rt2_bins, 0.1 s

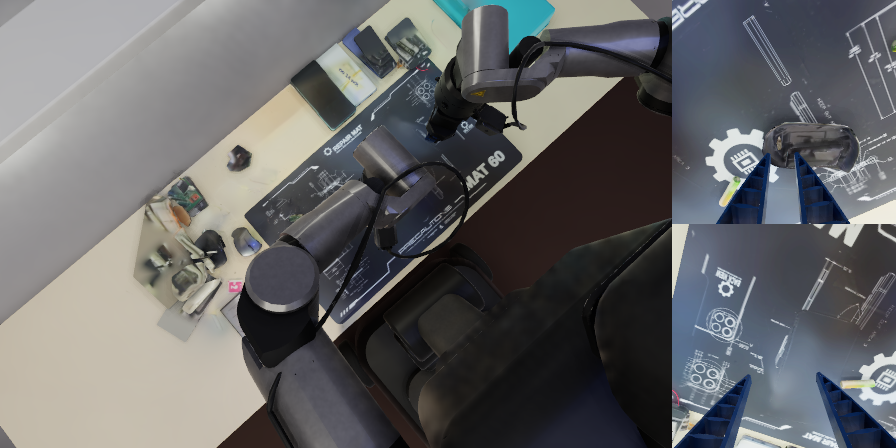R 343 -241 80, 1 0 -100, -48 88 -1, 59. L 312 -36 51, 2 3 -100, 49 87 4, 21. Camera 246 111 883, 8 -6 -99, -64 -76 -1

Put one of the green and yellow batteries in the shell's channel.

0 128 146 127 128 128 128 110 126 147 133 127 129 127 108
